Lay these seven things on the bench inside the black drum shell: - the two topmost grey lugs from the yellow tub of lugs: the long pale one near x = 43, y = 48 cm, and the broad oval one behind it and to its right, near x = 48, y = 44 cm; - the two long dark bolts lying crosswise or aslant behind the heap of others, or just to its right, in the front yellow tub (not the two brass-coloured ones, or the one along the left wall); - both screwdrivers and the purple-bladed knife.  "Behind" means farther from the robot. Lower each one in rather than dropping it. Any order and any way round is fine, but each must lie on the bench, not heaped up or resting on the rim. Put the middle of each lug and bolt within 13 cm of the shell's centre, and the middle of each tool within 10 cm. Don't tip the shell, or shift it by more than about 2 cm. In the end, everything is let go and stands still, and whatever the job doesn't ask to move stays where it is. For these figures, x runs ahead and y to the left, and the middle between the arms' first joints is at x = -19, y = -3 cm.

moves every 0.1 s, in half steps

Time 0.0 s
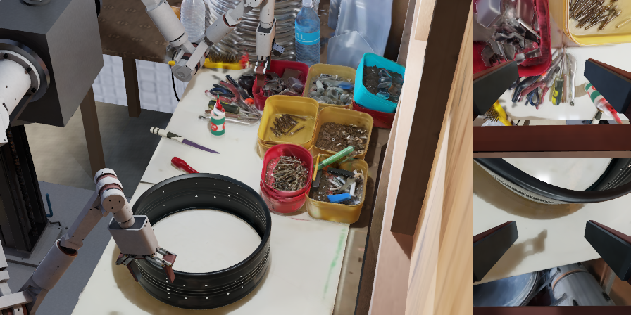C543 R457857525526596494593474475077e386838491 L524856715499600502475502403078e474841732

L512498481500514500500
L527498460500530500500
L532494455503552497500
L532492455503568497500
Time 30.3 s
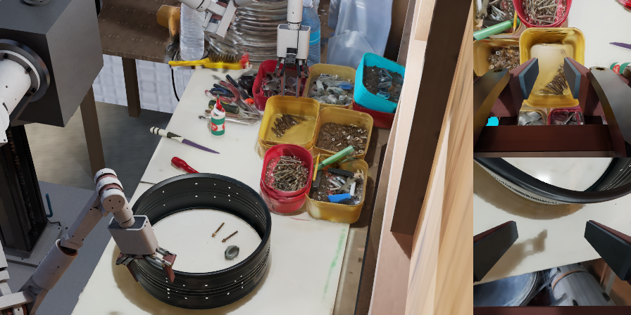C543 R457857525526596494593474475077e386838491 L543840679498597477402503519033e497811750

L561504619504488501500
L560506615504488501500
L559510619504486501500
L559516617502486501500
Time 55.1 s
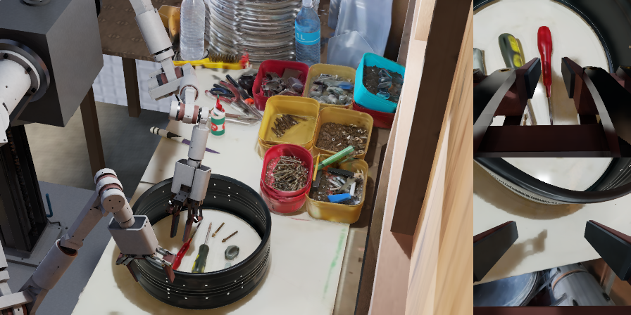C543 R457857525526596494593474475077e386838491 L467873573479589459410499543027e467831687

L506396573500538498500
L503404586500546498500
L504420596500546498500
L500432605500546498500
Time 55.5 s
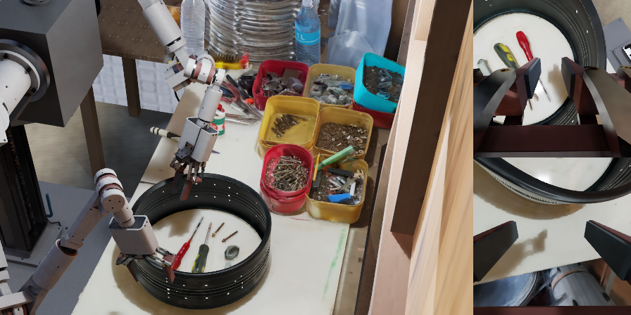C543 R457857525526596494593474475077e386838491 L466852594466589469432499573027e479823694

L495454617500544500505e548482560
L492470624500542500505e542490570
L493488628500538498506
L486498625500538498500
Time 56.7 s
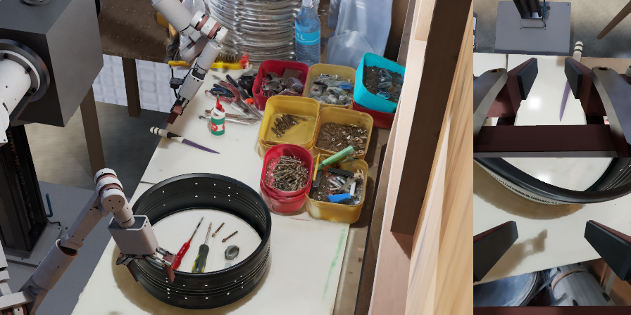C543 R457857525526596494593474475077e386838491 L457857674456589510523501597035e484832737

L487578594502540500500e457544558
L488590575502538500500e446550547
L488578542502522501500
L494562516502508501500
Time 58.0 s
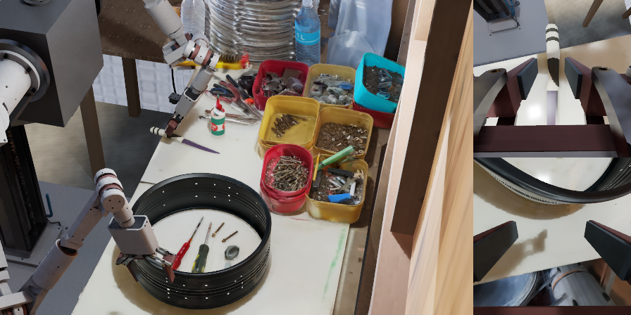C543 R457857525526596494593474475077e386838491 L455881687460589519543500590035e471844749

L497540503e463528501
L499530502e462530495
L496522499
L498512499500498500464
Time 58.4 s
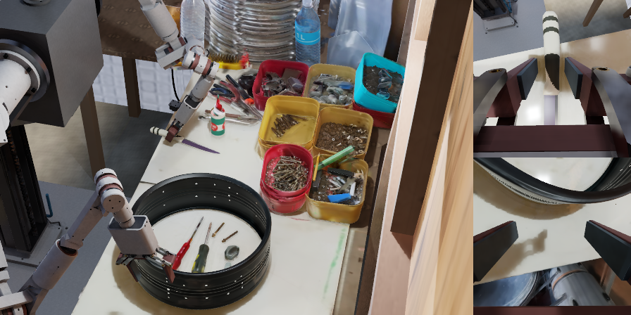C543 R457857525526596494593474475077e386838491 L455887687459589520543499590030e466847749

L498502500500500500464
L500500500500500500477
L500500500500500500479
L500500500500500500479
L500500500500500500479
L500478500
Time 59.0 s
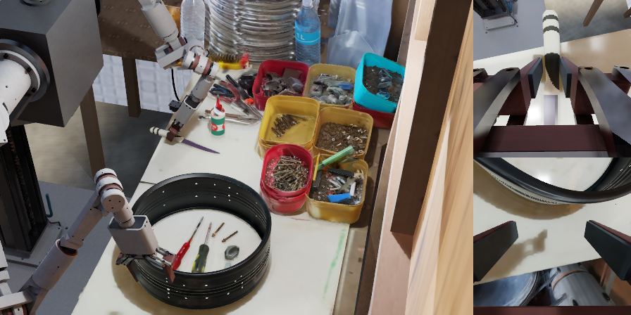C543 R457857525526596494593474475077e386838491 L455887687459589520542499591022e466847749

L500456498
L498442490e500504461
L498432484e503502448
L496460484
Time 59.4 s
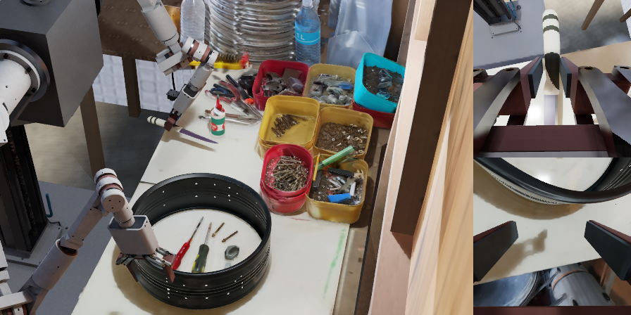C543 R457857525526596494593474475077e386838491 L454875686459589520543499590022e467847742

L500492494
hold
hold
L499470490500498500490
L497442480500496500490
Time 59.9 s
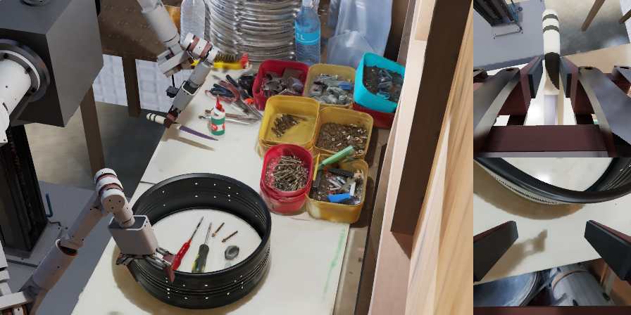C543 R457857525526596494593474475077e386838491 L453872685459589520542499591022e468847739

L505422447498480500490
L510410417498466500490
L519422396498464500490
L525438386498466500490
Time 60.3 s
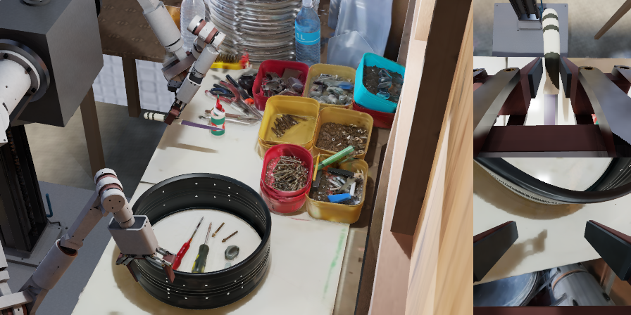C543 R457857525526596494593474475077e386838491 L456854667455589509519499598022e473841720

L530450381498468500490
L533460378498470500490
L534466380500470500490e533444442
L533468376500470500490e536438447
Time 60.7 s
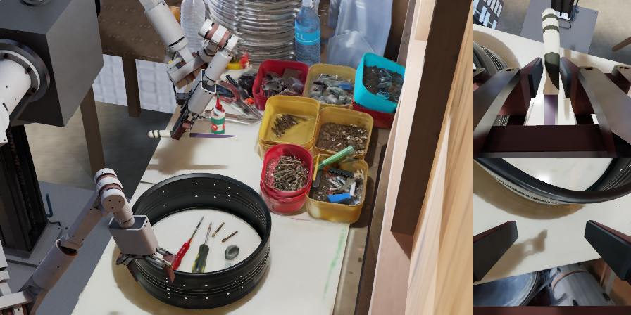C543 R457857525526596494593474475077e386838491 L463846640454589497494500600022e479830705

L536472380500470500490
L535474376500468500490
L531480377498468500490e521438453
L530482375498468500490e526430456
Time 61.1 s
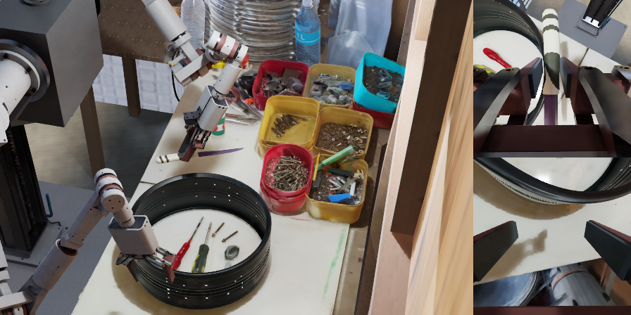C543 R457857525526596494593474475077e386838491 L470842613455588485470501595022e483818693

L531488379502466500490
L525492372500464500490
L512506375500462502490e497456455
L501520382500458502490e497464466
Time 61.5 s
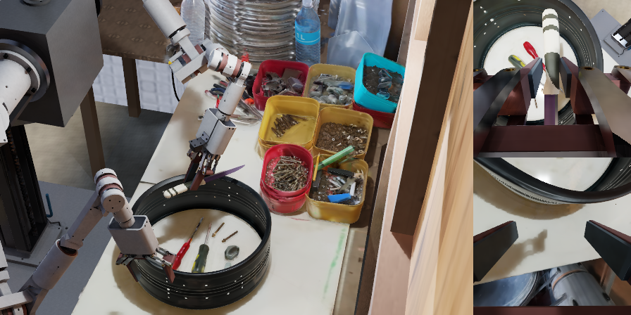C543 R457857525526596494593474475077e386838491 L475842586461588473443500582022e482810683

L484548405500456500490
L460570425500458500490
L440594458500464502490
L430604483500466502490e458588531
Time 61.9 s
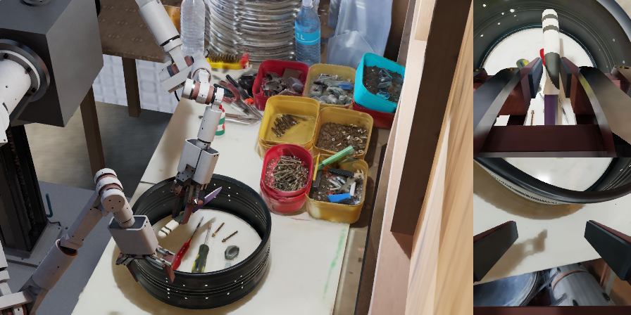C543 R457857525526596494593474475077e386838491 L466858571471588462420500560022e475819682

L435606498500474502490e455586536
L444604506500482500490
L462590505500488502490
L483574504
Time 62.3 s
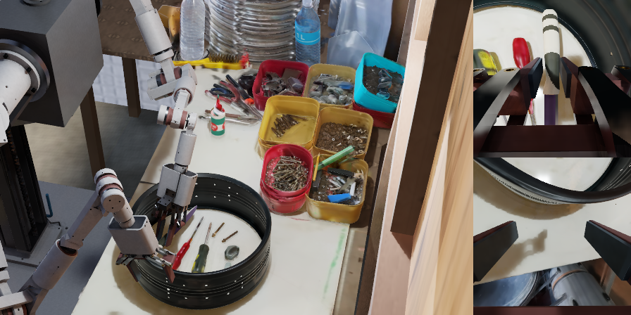C543 R457857525526596494593474475077e386838491 L457878572476588459413499550022e466833688

L494552501e462534505
L499534502e463528499
L496516499499498502514
L498506499500498500513
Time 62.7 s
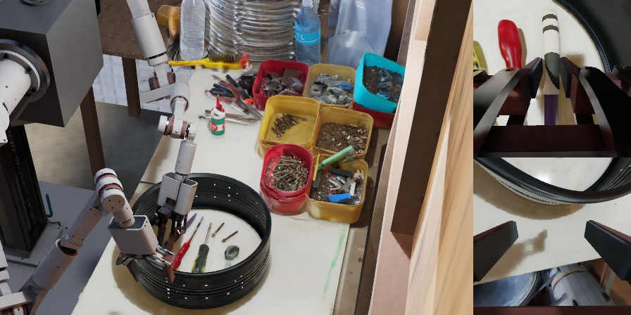C543 R457857525526596494593474475077e386838491 L456885572476588459413499549027e461837689

L500502500500500500511
hold
hold
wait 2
L503470503
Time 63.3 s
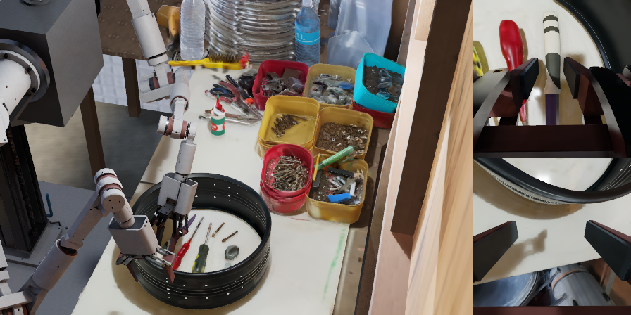C543 R457857525526596494593474475077e386838491 L456884573476588459413499549033e462837688

L508440508
L522408515
L533386523
L543380532500498498540
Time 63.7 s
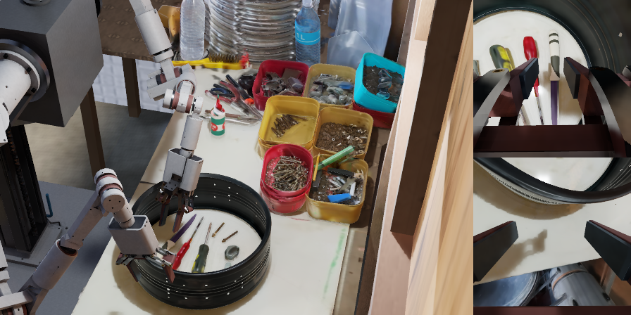C543 R457857525526596494593474475077e386838491 L461864577476588459413499549039e468831688

L548382542500498498540
L554396559498500500533
L559410572498500500515
L564438574500500498505e569464559
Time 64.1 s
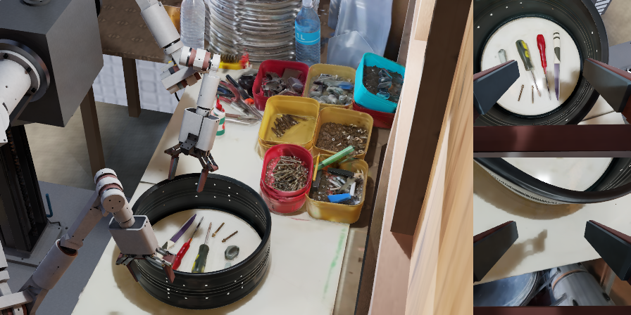C543 R457857525526596494593474475077e386838491 L471845588475588459413499549076e476825690

L566460572e568466572
L557482564
L542492545
L522496521
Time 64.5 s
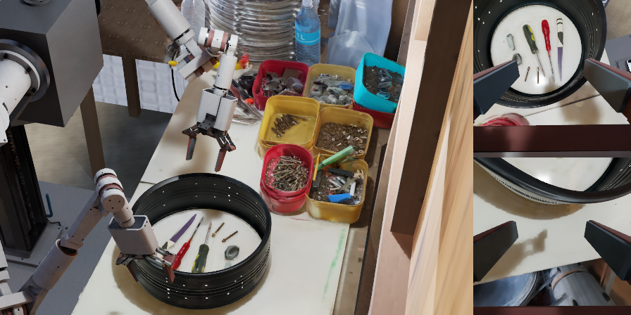C543 R457857525526596494593474475077e386838491 L482840601476588459413499549077e485821702

L505498505e512492514
Le509494510
hold
hold
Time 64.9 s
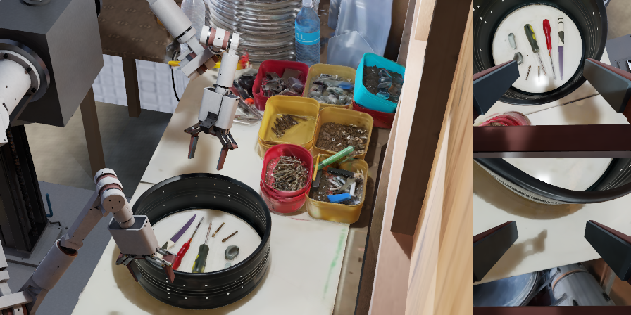C543 R457857525526596494593474475077e386838491 L483839602476588459413499549077e487820703

hold
hold
hold
hold
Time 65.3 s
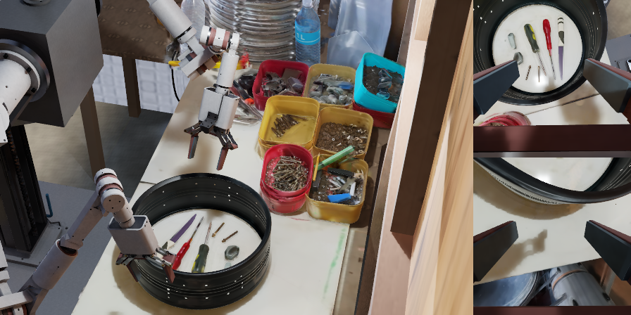C543 R457857525526596494593474475077e386838491 L483839602476588459413499549077e487820703

hold
hold
hold
hold
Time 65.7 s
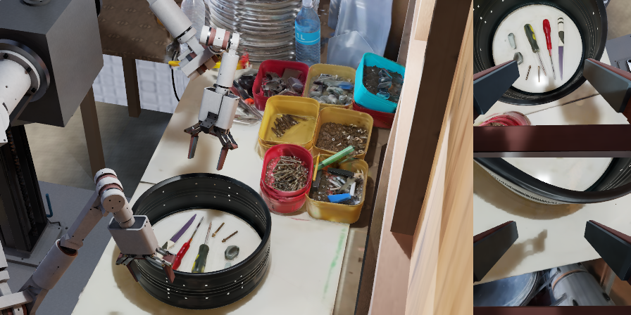C543 R457857525526596494593474475077e386838491 L483839602476588459413499549077e487820703

hold
hold
hold
hold
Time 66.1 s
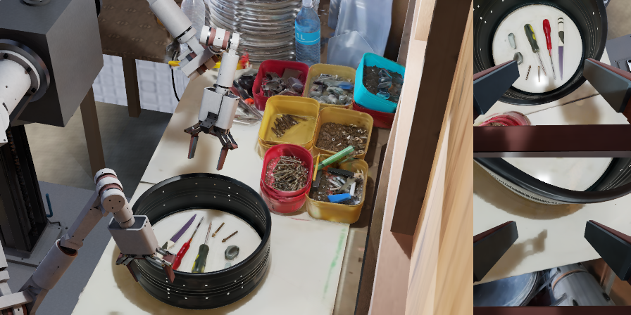C543 R457857525526596494593474475077e386838491 L483839602476588459413499549077e487820703

done
